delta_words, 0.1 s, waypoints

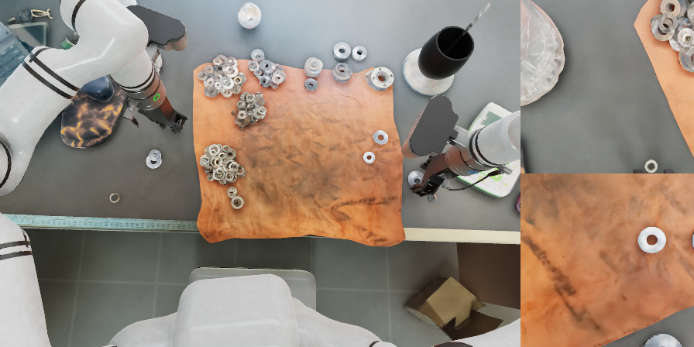R 330 691 150, -1 100 0, 49 0 87, 45. L -166 691 252, 0 100 -1, 93 0 -38, 21. Camera 716, 2 98 22, 100 -2 0

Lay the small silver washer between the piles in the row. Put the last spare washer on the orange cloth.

R left 1 down 6 tipaway 0 open 1 L right 3 down 8 away 5 tipaway 1 cw 3 close 1
